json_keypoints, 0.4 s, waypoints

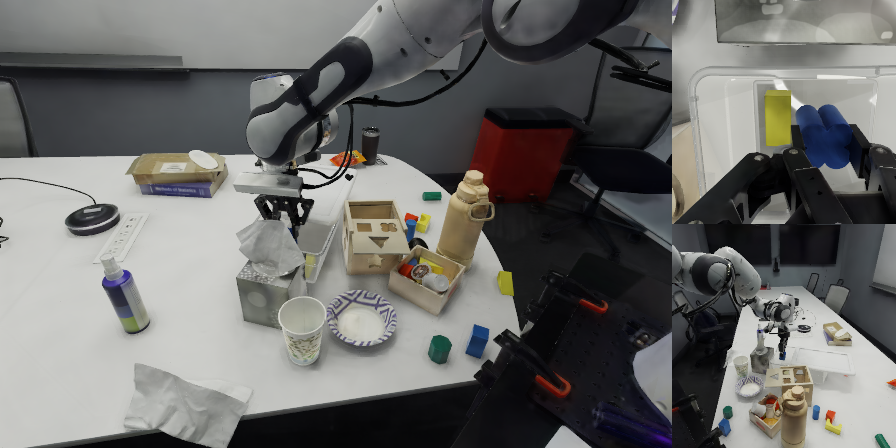R 707 117 124, -9 1 -100, 85 52 -7, 36. Camera 172 513 609, 57 -59 -57, -71 -71 3
{"arm": {"points": [718.1, 115.7, 243.1, 683.0, 103.0, 125.7, 731.0, 132.0, 121.7]}}

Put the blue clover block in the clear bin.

{"arm": {"points": [726.9, 113.1, 169.5, 703.7, 110.6, 51.3, 720.8, 121.5, 49.5]}}
